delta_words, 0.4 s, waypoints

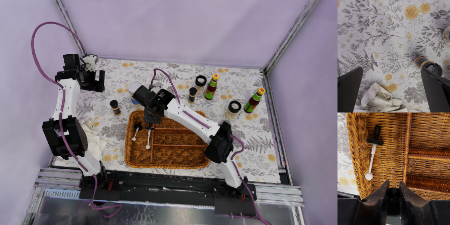R -69 827 418, -17 91 37, 98 18 -1, 13. L -348 805 591, 12 78 61, 98 0 -20, 85. Camera 990, 2 87 49, 100 -2 0

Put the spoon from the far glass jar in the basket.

R left 41 down 64 near 23 tipnear 9 ccw 9 tipleft 3 close 13 L right 0 tipaway 0
